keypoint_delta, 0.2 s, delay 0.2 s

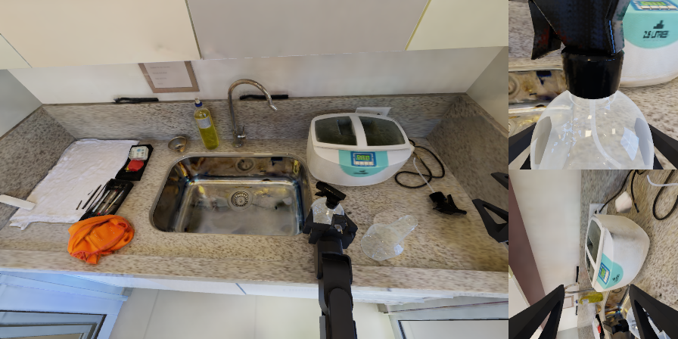R 439 353 201, -13 27 95, 10 96 -26, 68. L 180 545 256, 17 16 97, 98 1 -18, 86. Camera 596, -5 78 62, 100 7 0

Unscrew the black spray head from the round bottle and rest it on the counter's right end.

R472486496459506492490510492 L470440504485501493572475497
